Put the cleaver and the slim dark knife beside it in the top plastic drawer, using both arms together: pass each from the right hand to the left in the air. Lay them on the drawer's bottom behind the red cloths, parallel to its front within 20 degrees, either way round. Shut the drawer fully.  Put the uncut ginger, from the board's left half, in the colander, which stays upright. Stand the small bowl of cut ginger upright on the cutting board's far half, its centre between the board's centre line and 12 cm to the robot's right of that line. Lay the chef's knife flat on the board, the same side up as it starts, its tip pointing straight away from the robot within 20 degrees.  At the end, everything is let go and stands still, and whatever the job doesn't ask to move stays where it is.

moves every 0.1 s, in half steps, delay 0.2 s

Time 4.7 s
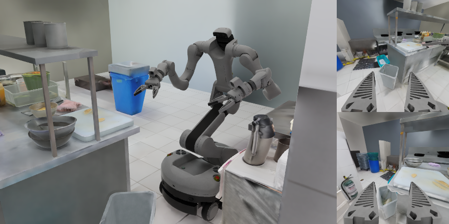C520 R463640690465531412407500536119e537655815 L566644647414542470467499594119e688638730 E500533

B517487494
B517487494
B517487494
B517487494
B518486494
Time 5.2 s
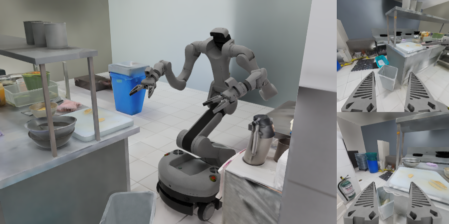C520 R457640691464531412407500537119e533655815 L559644647414542471468499595119e682638728 E500533

B518486494
B518486494
B518486495
B517487495
B517487494
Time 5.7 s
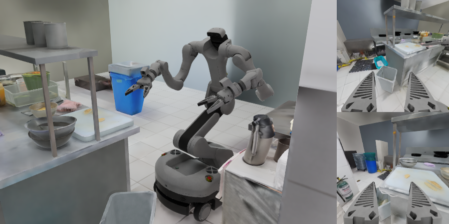C520 R449640692463531413408500539119e527655815 L550644646413542473469499595119e675638726 E500533

B517487494
B517487494
B518487494
B518487494
B518487494
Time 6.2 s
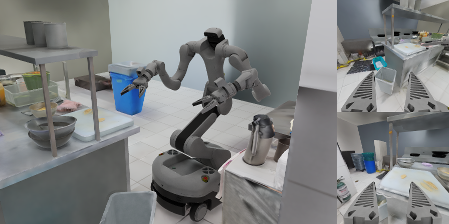C520 R442640693462531413408500540119e522655815 L543644646413542474471499596119e668638724 E500533

B517486494
B517486495
B517486495
B517487494
B518487494
